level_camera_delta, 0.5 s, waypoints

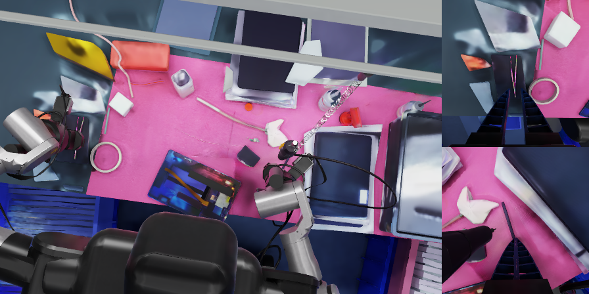R 184 1400 109, 14 95 29, 70 12 -71, 0. L -428 1338 210, 2 99 14, 99 0 -11, 23. Camera 1417, 0 99 14, 100 0 0

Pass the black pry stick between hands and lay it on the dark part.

R498500499500500501523 L499500500500500500501
